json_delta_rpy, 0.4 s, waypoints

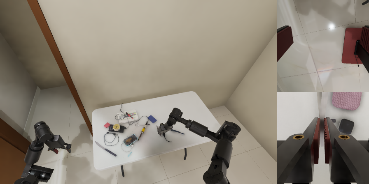R 542 -290 51, 26 6 -96, 22 -97 0, 5. L 369 465 143, -2 0 -100, 2 -100 0, 84. Camera -57 -56 1200, 70 -4 -72, -4 -100 1

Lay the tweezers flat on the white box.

{"right": {"position": {"x": 111.3, "y": 73.8, "z": 32.9}, "rotation": {"roll": 5.1, "pitch": -7.6, "yaw": 5.9}, "grip": 0.02}, "left": {"position": {"x": 0.1, "y": 0.2, "z": 0.0}, "grip": 1.00}}
